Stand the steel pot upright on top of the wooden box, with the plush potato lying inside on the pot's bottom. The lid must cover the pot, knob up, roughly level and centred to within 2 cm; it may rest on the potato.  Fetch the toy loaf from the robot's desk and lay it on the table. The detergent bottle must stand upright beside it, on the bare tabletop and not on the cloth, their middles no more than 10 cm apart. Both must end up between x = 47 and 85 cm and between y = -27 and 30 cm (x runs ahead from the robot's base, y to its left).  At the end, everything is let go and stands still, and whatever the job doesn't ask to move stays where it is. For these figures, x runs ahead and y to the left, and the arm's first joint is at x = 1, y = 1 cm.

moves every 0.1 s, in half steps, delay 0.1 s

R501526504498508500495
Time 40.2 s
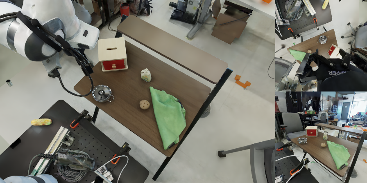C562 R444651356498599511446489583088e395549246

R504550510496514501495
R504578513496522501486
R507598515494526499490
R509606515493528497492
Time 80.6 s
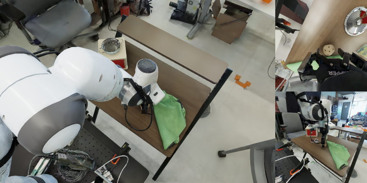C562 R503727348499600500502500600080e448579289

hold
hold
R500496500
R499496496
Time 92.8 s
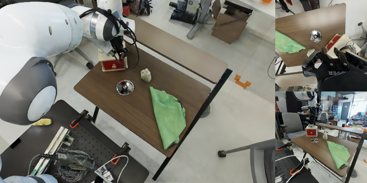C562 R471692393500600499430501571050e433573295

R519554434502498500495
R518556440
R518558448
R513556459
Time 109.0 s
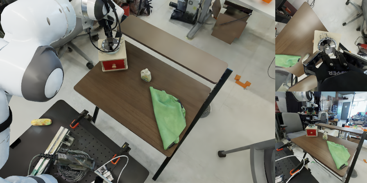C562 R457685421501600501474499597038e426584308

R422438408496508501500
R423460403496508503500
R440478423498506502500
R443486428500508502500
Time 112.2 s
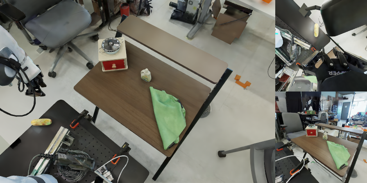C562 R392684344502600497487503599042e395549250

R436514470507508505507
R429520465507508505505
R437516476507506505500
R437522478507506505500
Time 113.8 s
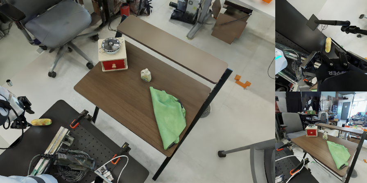C562 R373709321503600499494501600056e393551260

R471520531501504506500
R471518531501504506500
R471518533501506506500
R474516537501506508500
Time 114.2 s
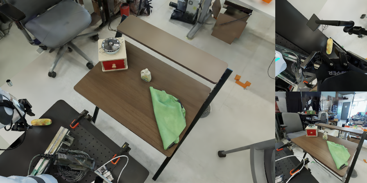C562 R372712320503600499493501600056e395551265

R474510541501506508500
R477506542501506508500
R477502544503506508500
R479500546503506506500
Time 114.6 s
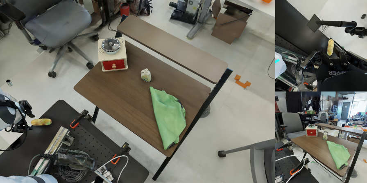C562 R372714319502600499494501600056e396552268

R479498546503506506500
R479498544501504506500
R480498540501504506500
R484500527
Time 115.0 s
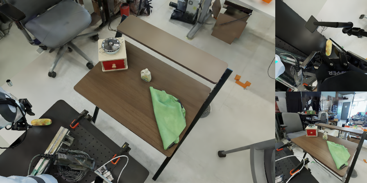C562 R370714323501600500495500600056e396553270

R492502513
R496502503
hold
R501498496
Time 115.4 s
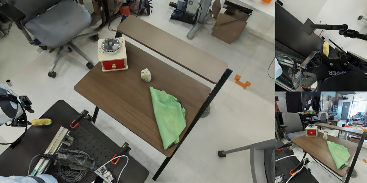C562 R369714325499600499496501600056e397553272

R502496498
R502496498
R502496498
R502496498
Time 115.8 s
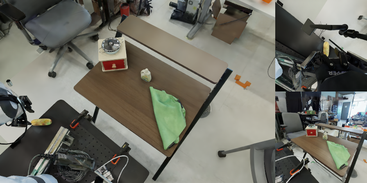C562 R369714325499600499497501600056e397553272

R502496498
R504496497
R504496497
R504496497
R506496497
R505498495
R503498495
R502500498
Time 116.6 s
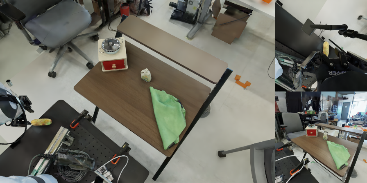C562 R369714325500600500497500600056e397553272

R500500498
hold
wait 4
R500520498
R499538494
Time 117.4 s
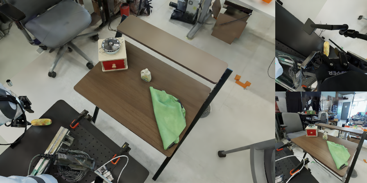C562 R369714325500600500495500600056e397553272

R499538494
R491548495
R486550500499504506500
R483550507499504506500
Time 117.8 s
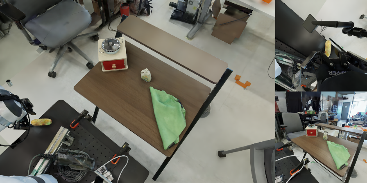C562 R371718323502600500494500600056e398555276

R483546507499504504500
R485544509499504504500
R487540508499504504500
R489538508499504504500
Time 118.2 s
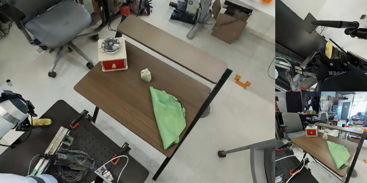C562 R370722323502600500493500600056e397557282

R491538508499506504500
R491538508501506504500
R491534508501504504500
R491530506
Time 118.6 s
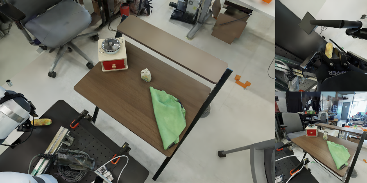C562 R370725323502600500494500600056e396559286

R493524505
R495520505499504504500
R495518505499504504500
R497516505499504504500
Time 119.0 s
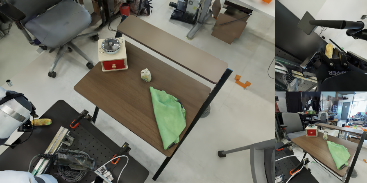C562 R369726323501600500493500600056e395561288

R496514503
R500512502
R500508502
hold
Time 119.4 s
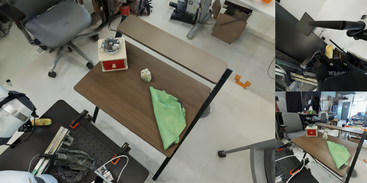C562 R369728324500600499495501600056e395562290

hold
R500496500
R500494498
R500494498
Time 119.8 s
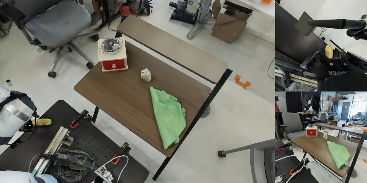C562 R369728324500600499495501600056e395562291

R500494498
R500494498
R500494498
R500496498
R502496498
R502496498
R502496498
R502496498
R503498495
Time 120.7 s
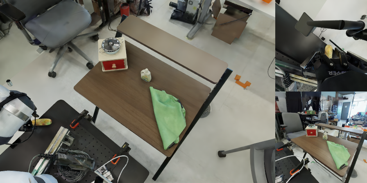C562 R369728324499600500495500600056e396562291

R503498495
R503500495
hold
hold
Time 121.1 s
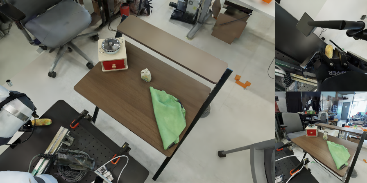C562 R369727324500600500495500600056e396562290

hold
hold
R502500502500500498460
R502500502500500498460
R502500502500500500460
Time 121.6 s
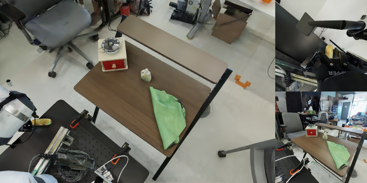C562 R369727323500600500495500600044e396562290

R500500502500500500460
R500500502500500500465
R500500502500500500474
R500500502500500500477
